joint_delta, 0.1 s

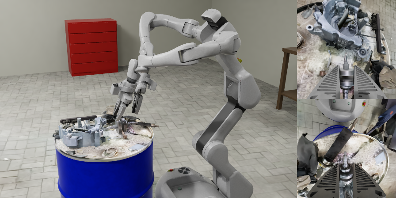R joints 61 -47 -134 -127 -30 1 44, 469 -65 118, 32 21 -92, -7 98 20, 41. L joints -39 28 107 -89 -156 13 52, 595 -31 116, 32 -21 -92, 7 -97 24, 41. Camera 1021 1686 865, -32 -88 -34, -94 34 0

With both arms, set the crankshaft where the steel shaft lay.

R529471514477519527522502 L475520489469479500523501
